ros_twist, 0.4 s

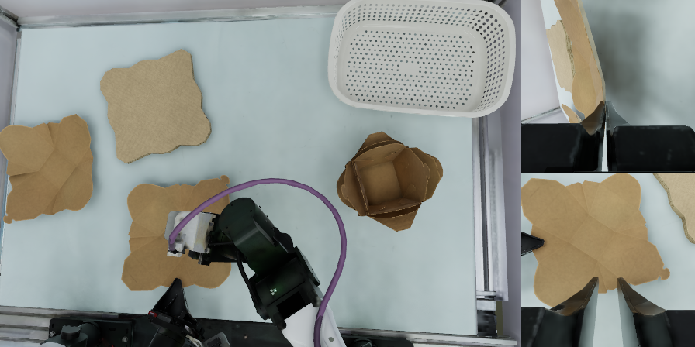R 256 -10 188, 12 84 -53, 99 -15 -2, 21. L 134 75 86, 80 -29 -52, -55 -5 -83, 1. Camera 295 -193 872, 10 13 -99, 2 -99 -13

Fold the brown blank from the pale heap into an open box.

right_twist: {linear: {x: 0.000, y: 0.000, z: 0.000}, angular: {x: 0.00, y: 0.00, z: 0.00}}
right_gripper: {position: 0.020}
left_twist: {linear: {x: 0.000, y: -0.001, z: 0.002}, angular: {x: 0.00, y: 0.00, z: 0.00}}
left_gripper: {position: 0.000}
